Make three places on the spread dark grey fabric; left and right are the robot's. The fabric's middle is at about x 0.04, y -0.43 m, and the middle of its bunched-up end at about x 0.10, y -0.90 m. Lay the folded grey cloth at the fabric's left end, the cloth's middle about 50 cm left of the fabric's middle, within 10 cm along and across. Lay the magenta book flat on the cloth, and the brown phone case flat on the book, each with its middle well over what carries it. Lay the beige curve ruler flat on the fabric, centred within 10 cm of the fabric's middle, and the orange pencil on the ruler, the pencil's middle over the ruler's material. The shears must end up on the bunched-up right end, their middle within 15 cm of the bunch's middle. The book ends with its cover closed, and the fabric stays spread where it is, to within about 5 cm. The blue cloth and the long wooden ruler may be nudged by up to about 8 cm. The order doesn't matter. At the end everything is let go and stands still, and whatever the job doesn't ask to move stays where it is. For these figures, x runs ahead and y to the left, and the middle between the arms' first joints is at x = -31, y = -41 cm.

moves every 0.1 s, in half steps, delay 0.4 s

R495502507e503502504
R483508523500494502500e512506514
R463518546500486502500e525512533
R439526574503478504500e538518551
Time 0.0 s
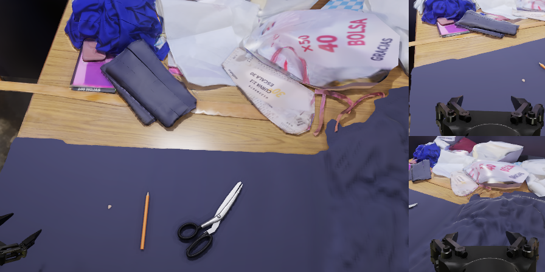C563 R646687281467559574591501541090e616669156 L391725304537560571589498455090e381689165

R415530594503472504500e549522569
R387534608503464504500e556522588
R360532619502458502500e559520608
R335530623502454500500e558516625
R310524618502448498500e552508642
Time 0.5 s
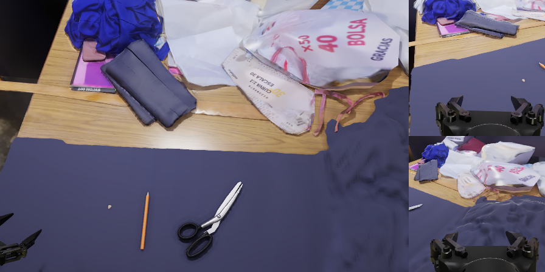C563 R638691291459558571587502549090e621671163 L391725304537560571589498455090e381689165

R290520605503444493500e544498655
R273518590502442490500e532486665
R261518567502442486500e517470673
R256520544503440481500e499456676
R260524517505438477500e480440675
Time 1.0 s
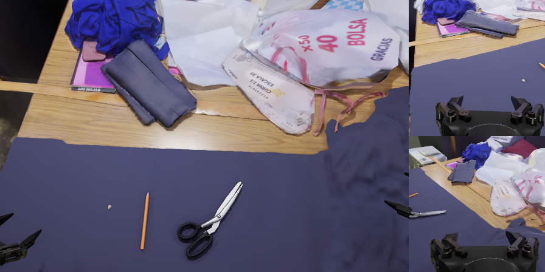C563 R602699319437557552564501577090e633674190 L391725304537560571589498455090e381689165

R272532493504440473500e461426670
R291542469503442469500e443414658
R314550452505444465500e427404645
R343558441504448463500e413398629
R375566436506452461500e402396610
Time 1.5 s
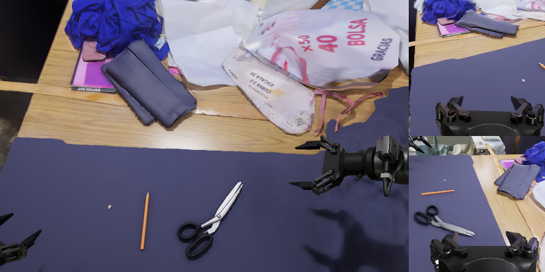C563 R546705332428566520521493598090e634665230 L391725304537560571589498455090e381689165

R407572435506456459500e393398591
R434572437508460458500e388402572
R459570446508466460500e389410554
R481564452506470463500e393420539
R494556462507474467500e401430527
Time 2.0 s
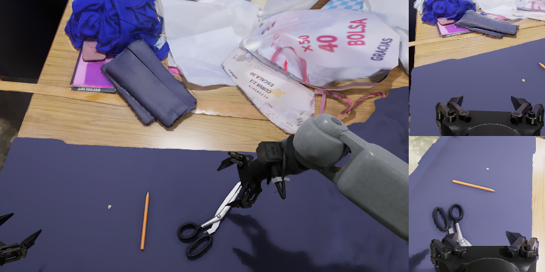C563 R507720320448585496476490597090e616643261 L391725304537560571589498455090e381689165

R504548473508480470500e414442517
R511538478507484477500e429454509
R512526486503488483500e446468504
R509514493502494490500e466480503
R504506497e484492502
